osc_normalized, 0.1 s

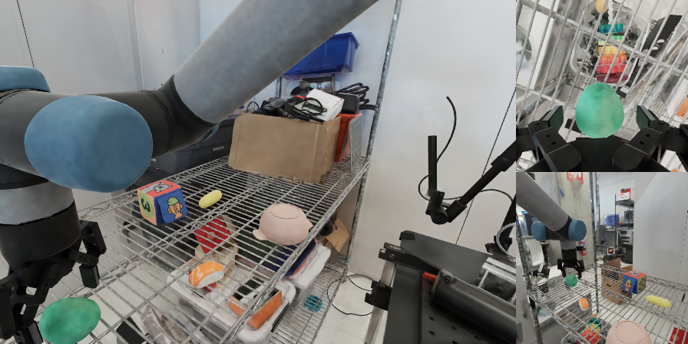R 700 257 49, 0 0 -100, 42 -91 0, 85. Camera 350 332 358, 51 -78 -36, -83 -56 4

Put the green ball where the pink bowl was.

[0.000, 0.001, 0.002, 0.000, 0.000, 0.000, -1.00]
